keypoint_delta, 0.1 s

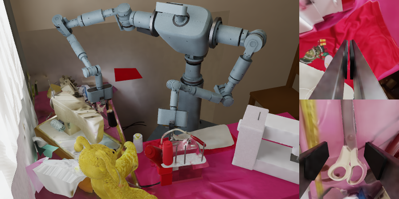R -306 1114 1509, -2 100 5, -89 0 -45, 66. L 112 1076 1171, -9 87 -49, -99 -1 16, 2. Camera 1132, 0 56 83, 100 0 0

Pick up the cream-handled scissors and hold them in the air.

R500502500492501497505500503 L485520495506500500497499501
